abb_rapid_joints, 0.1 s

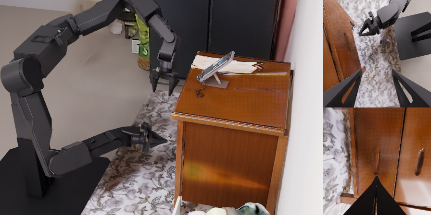R joints -25 17 52 -88 56 8 35, 633 -28 201, 96 23 -14, 13 3 99, 0. L joints 113 -26 -134 76 75 -57 -18, 583 126 347, -8 -35 -93, -98 22 0, 71. Torso joints 169. Base. Camera 1046 -1725 1509, -20 81 -55, 97 24 0
T_ROB_R: MoveAbsJ [-25.0,16.6,51.9,-88.3,56.0,8.2,35.4], vmax, fine, tool0;
T_ROB_R: g_MoveTo 0.0;
T_ROB_L: MoveAbsJ [112.5,-25.7,-134.4,76.3,75.0,-56.5,-18.1], vmax, fine, tool0;
T_ROB_L: g_MoveTo 71.2;
Set_torso [168.6];
Set_base [0.0,0.0,0.0];

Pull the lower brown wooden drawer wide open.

T_ROB_R: MoveAbsJ [-26.8,15.4,51.9,-84.5,56.0,6.9,33.7], vmax, fine, tool0;
T_ROB_L: g_MoveTo 70.8;
Set_base [-0.2,0.1,0.0];
